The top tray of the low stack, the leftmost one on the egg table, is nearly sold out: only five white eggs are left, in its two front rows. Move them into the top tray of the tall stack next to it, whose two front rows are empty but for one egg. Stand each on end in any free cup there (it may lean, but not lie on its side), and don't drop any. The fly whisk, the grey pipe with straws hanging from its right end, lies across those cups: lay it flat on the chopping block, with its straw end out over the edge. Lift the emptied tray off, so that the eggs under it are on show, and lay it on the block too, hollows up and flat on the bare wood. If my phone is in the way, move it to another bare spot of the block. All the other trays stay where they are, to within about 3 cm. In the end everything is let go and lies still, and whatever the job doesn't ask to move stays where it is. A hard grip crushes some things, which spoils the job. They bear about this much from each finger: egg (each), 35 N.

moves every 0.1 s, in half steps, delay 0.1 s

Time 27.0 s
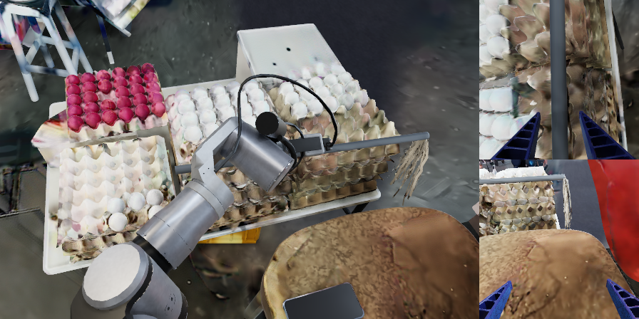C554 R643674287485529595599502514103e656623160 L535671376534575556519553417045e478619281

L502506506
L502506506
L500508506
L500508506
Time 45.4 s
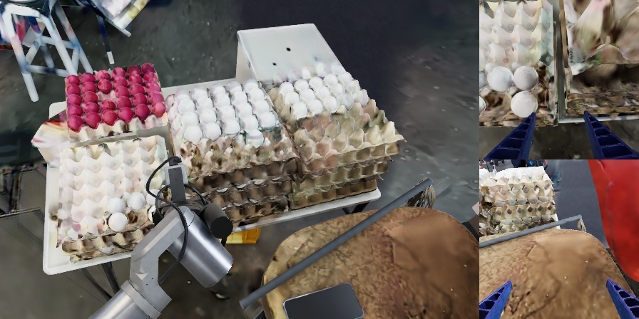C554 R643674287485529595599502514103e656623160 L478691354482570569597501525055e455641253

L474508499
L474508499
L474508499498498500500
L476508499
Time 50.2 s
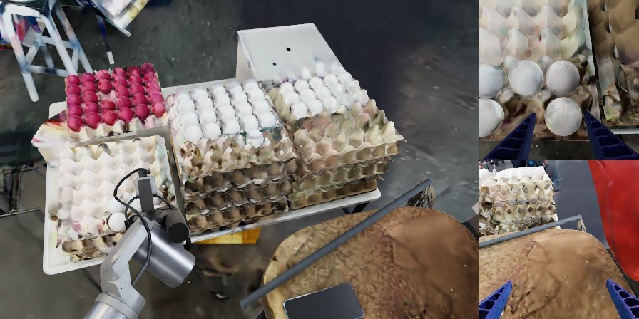C554 R643674287485529595599502514103e656623160 L462707356481571568596500527055e454643249

L502500504502502500494
L504498504502502500494
L502500500500500500488
L502500500500500500488
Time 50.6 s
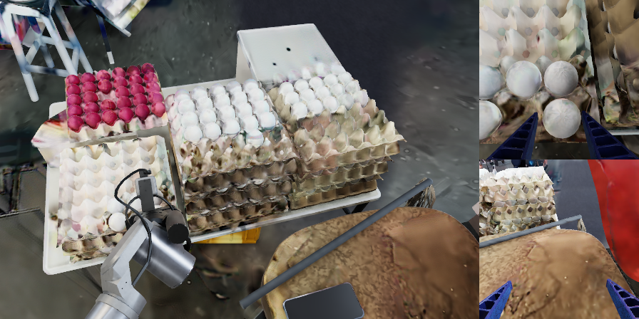C554 R643674287485529595599502514103e656623160 L462707356481570568596500527048e455643249

L502500502500500500488
L500500500500500500488
L498500500500500500488
L498500500500500500494
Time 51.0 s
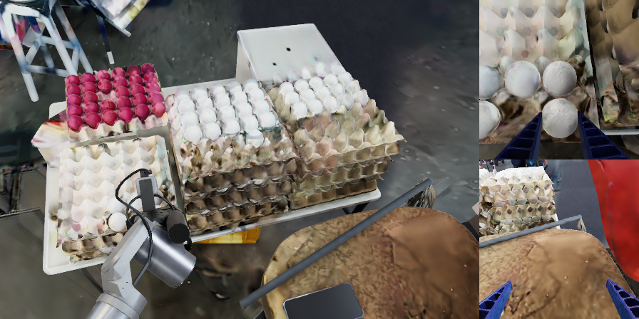C554 R643674287485529595599502514103e656623160 L462707356481570568596500526040e454643249

L500470494500500500494
L502440490500500500494
L510408498502500500504
L518396501
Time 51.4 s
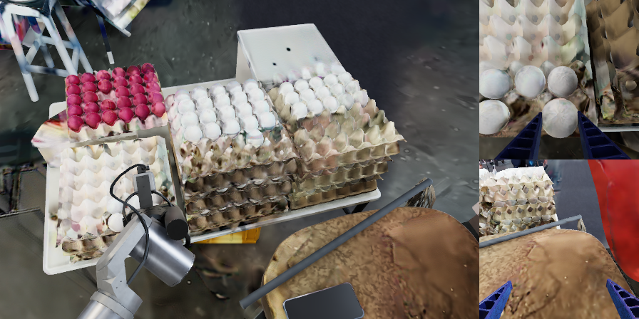C554 R643674287485529595599502514103e656623160 L462700354480571567596501527040e452640249

L525388519
L527392529
L528392535
L528394535502500500500
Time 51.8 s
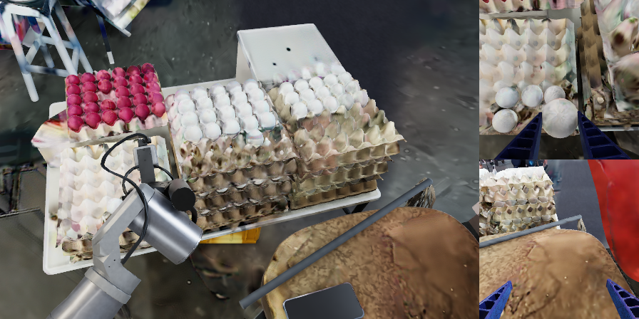C554 R643674287485529595599502514103e656623160 L466679357480571567596501527040e451633254

L536406542e535478556
L542420548e545482560
L538454538
L525476527
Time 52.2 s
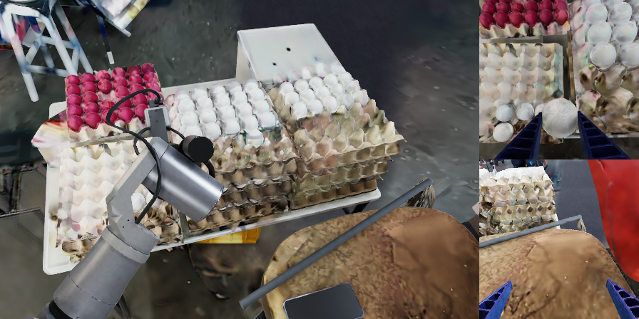C554 R643674287485529595599502514103e656623160 L473662365480571568596500528040e457628265

L521492519
L523488521
L517490515
L517494515
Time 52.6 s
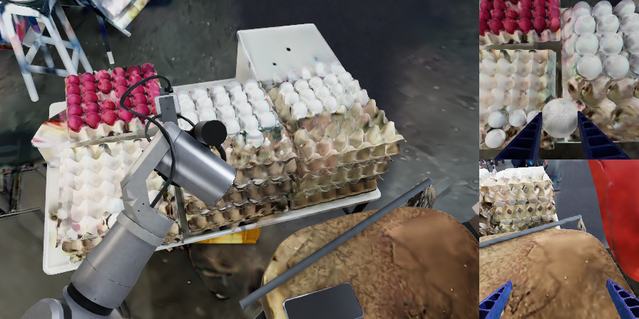C554 R643674287485529595599502514103e656623160 L477660370480571568596500528040e461627269

L517496517
L521498517
L517496515
L517496513
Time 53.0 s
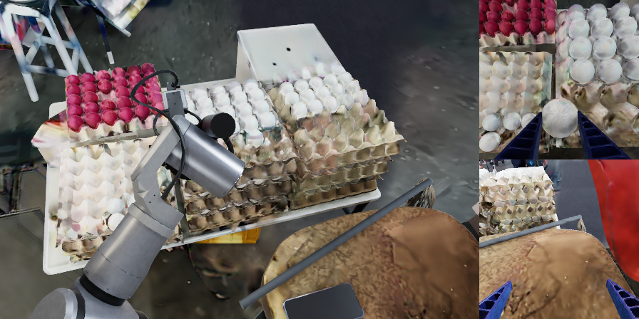C554 R643674287485529595599502514103e656623160 L479660372480571568596500528040e464626272

L517496513
L515496511
L513496511
L513496511
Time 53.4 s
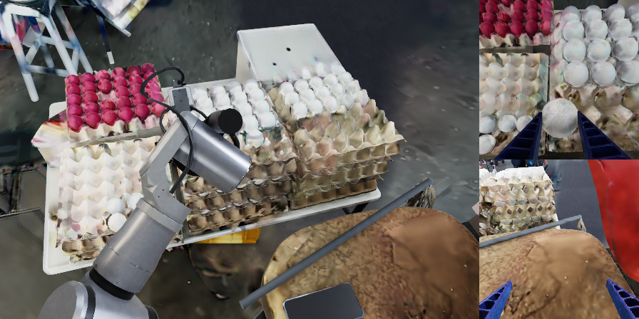C554 R643674287485529595599502514103e656623160 L482660374480571568596500528040e467626273

L512498509
L510498510
L510496510
L512496509
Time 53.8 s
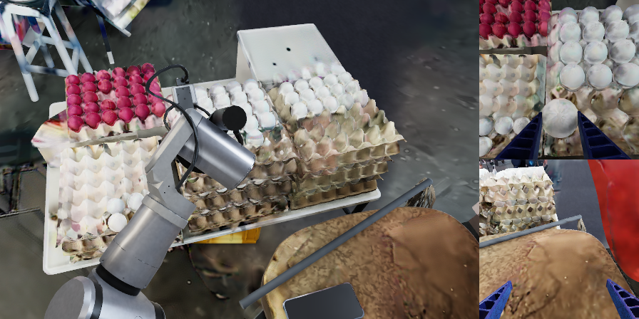C554 R643674287485529595599502514103e656623160 L483660376480571568596500528040e469625275

L512496509
L510496508
L510496508
L510498510
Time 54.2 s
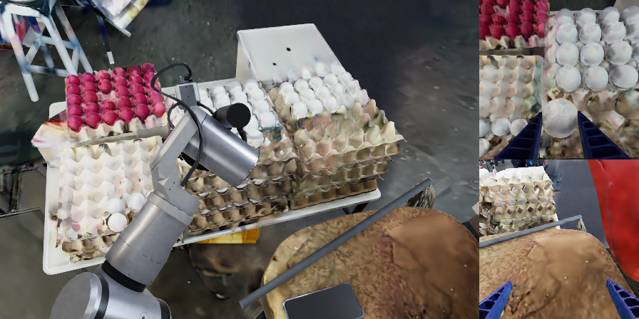C554 R643674287485529595599502514103e656623160 L484660377480571568596500528040e471625276

L512498509
L510496510
L510496508
L506496504
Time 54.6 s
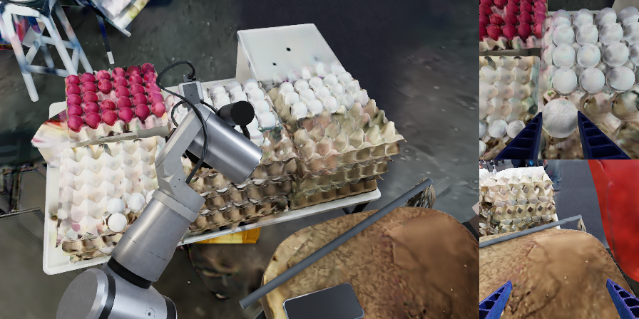C554 R643674287485529595599502514103e656623160 L486660379480571568596500528040e472624277

L504496502
L504496502
L504496502
L504496502
L504496502
L502496502
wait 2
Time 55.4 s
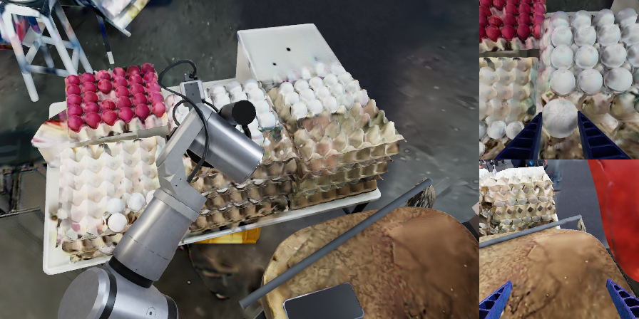C554 R643674287485529595599502514103e656623160 L486660379480571568596500528040e473624277

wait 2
L502510506
L502522510
L500528510
L498524508
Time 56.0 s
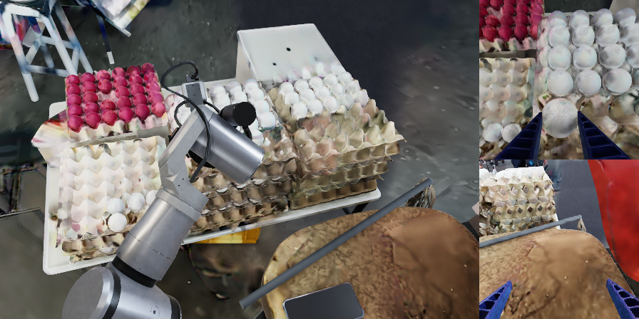C554 R643674287485529595599502514103e656623160 L487662381481570568596500527040e474625277

L498520504
L498518504
L498520502
L498522500
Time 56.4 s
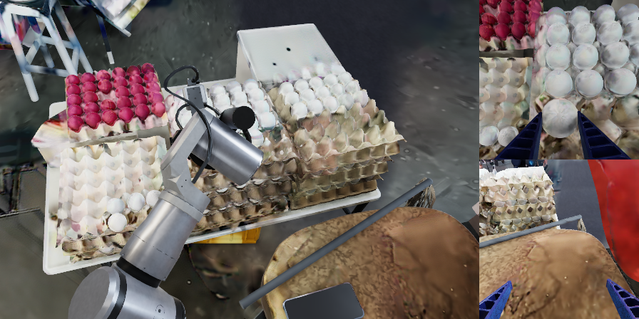C554 R643674287485529595599502514103e656623160 L487665382481570569596500527040e475626277

L498520502
L496518502
L496516500
L496516500
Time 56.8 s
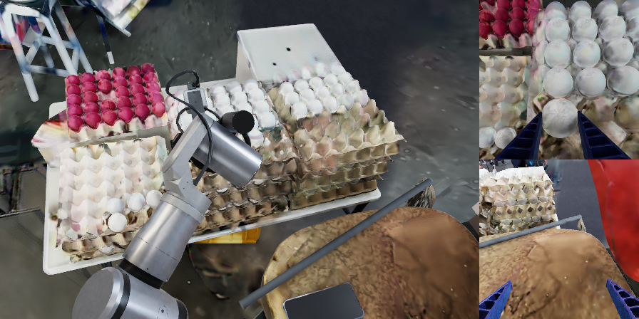C554 R643674287485529595599502514103e656623160 L487668383481570568596500527040e476627277

L498516500
L498514498
L498514498
L496514500
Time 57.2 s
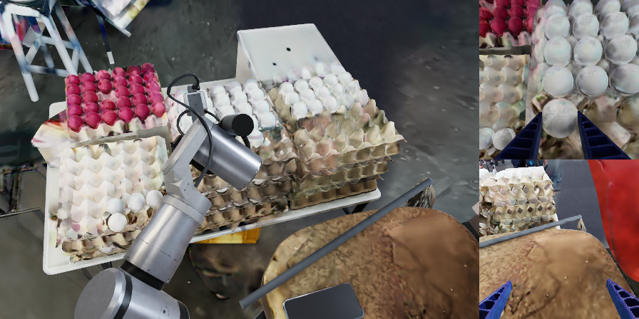C554 R643674287485529595599502514103e656623160 L487670383481570568596500527040e476627277

L496514500
L496514500
L498514498
L498514498
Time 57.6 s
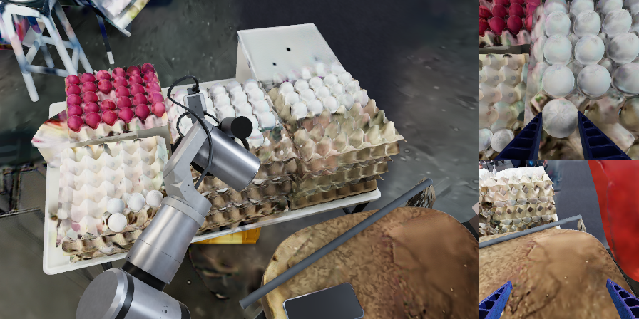C554 R643674287485529595599502514103e656623160 L487672383481570568596500527040e476628277

L498514500
L498512500
L498508498
L498506498
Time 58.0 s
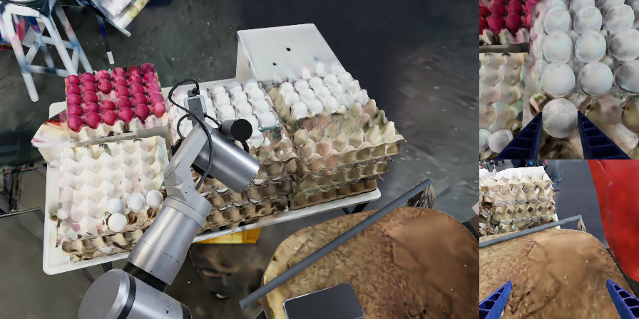C554 R643674287485529595599502514103e656623160 L487674384481570568596500527040e477628277

L498506498
L498504498
L498504498
L498504498
L498504498
L498504498
L498504498500498500514
L498502498500498500511
L500474494498500500507
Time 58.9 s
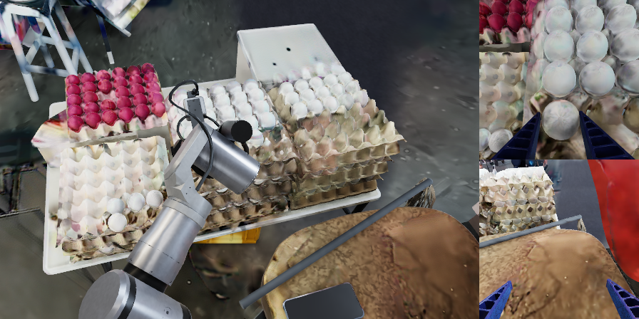C554 R643674287485529595599502514103e656623160 L486674383480570568596500528048e477628277

L502446490
L487426485
L473430471
L467460474
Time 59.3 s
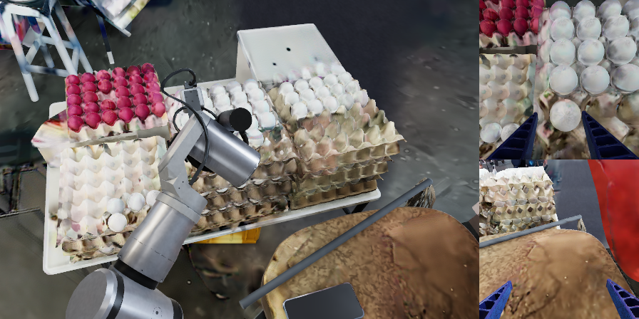C554 R643674287485529595599502514103e656623160 L484665380480571567596501528051e473626276

L475486483
L477498483
L475492483
L479494487
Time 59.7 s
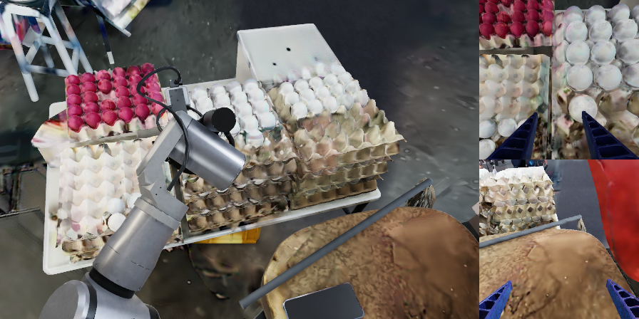C554 R643674287485529595599502514103e656623160 L479661376480571568596500528051e467626273

L479496487
L477498485
L473496483
L475496485
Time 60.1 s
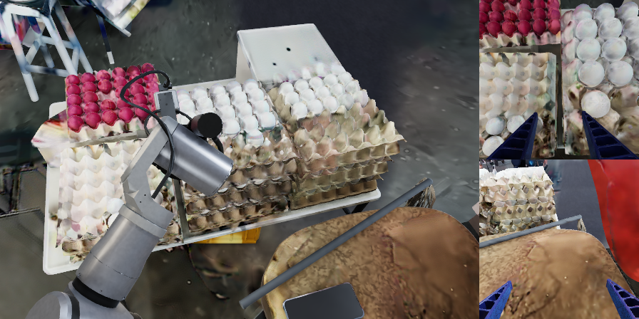C554 R643674287485529595599502514103e656623160 L474661373480571568596500528051e462626270

L479496487
L479498487
L477498485
L475500485502502500500
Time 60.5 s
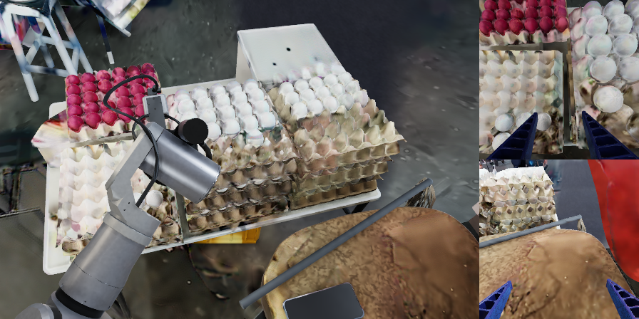C554 R643674287485529595599502514103e656623160 L470661370480571567596501528051e458626267

L475500485
L477500487
L481500489502500500505
L479502487500500500505
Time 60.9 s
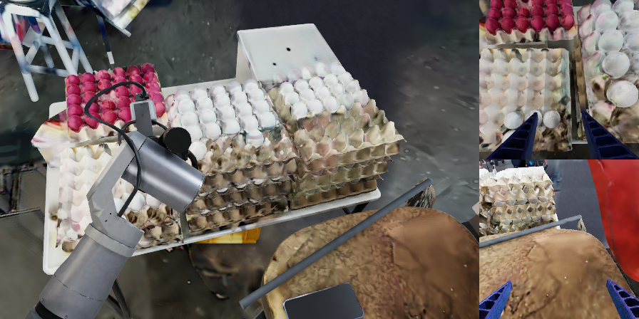C554 R643674287485529595599502514103e656623160 L465662367481571568596500527052e454627263

L477504485
L477504485e487510479
L481504487e489510480
L481508489
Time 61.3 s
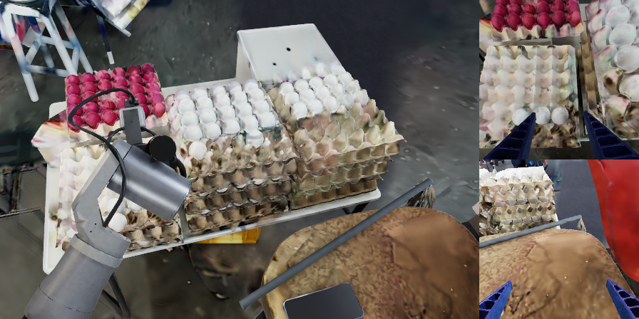C554 R643674287485529595599502514103e656623160 L460664363481571568596501527055e451627259

L481508489
L479510485
L479510485
L481510489
